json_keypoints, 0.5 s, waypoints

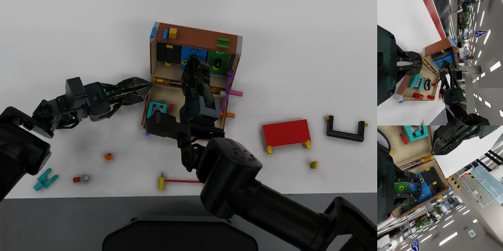R 591 -20 96, 96 11 -26, 27 -55 79, 17. L 544 93 36, 40 -86 -32, -91 -42 -1, 0. Camera 303 -1 843, 17 -1 -98, 2 -100 2
{"right": {"points": [475.5, -32.6, 126.4, 585.7, -9.4, 80.9, 595.8, -29.6, 110.2]}, "left": {"points": [496.0, 195.7, 74.8, 535.4, 88.6, 36.3, 553.5, 97.0, 36.5]}}

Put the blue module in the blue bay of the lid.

{"right": {"points": [482.1, -40.0, 119.6, 594.7, -20.7, 81.7, 600.2, -31.5, 97.6]}, "left": {"points": [490.7, 198.6, 66.4, 529.5, 92.4, 24.8, 547.6, 101.0, 24.8]}}
